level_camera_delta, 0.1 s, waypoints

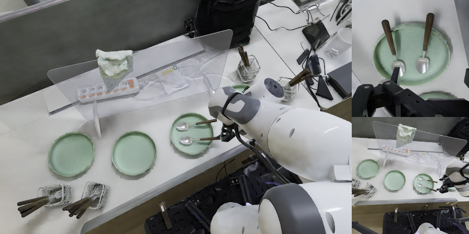R 171 868 312, -30 95 -1, 1 0 -100, 89. Camera 1039, 0 92 38, 100 0 0

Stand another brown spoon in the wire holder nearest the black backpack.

R516542495500500500448
